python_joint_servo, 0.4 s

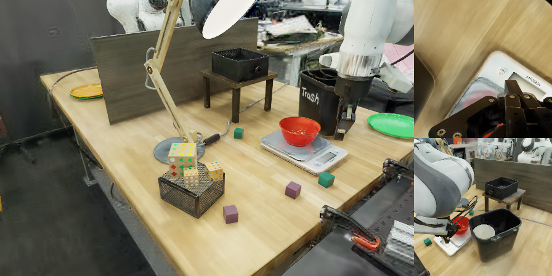R joints 20 26 -45 -139 -137 208 83, 324 -94 74, 1 -1 -100, -54 84 -1, 0. Camera 27 563 433, 70 -52 -49, -61 -79 -2
arm.servo_j([0.342, 0.449, -0.792, -2.433, -2.390, 3.622, 1.455])
arm.gripper.move(0.000)

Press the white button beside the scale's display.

arm.servo_j([0.225, 0.513, -0.692, -2.415, -2.317, 3.588, 1.377])
